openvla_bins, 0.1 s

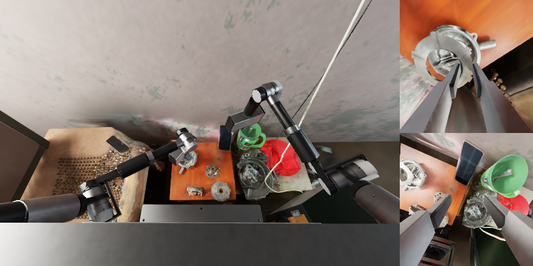R 188 -10 855, -4 41 91, 92 -34 19, 46. L -92 138 954, -7 47 88, -63 66 -40, 17. Base. Camera 978, -1 -52 -85

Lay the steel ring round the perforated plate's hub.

128 128 128 128 128 128 144 130 131 130 128 129 130 0 128 128 128
